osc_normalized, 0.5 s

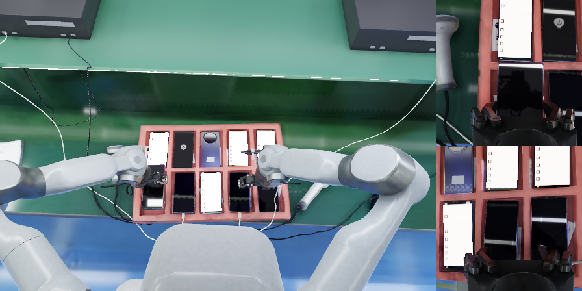R 466 -159 103, 11 14 -98, 7 -99 -14, 81. L 476 193 87, 20 -7 -98, 5 -100 8, 78. Camera -6 -39 1314, 47 0 -88, 4 -100 1

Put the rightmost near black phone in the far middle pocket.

[-0.016, 0.024, -0.115, -0.006, -0.005, 0.006, -0.81, -0.008, 0.027, -0.078, 0.076, 0.004, 0.006, 0.17]
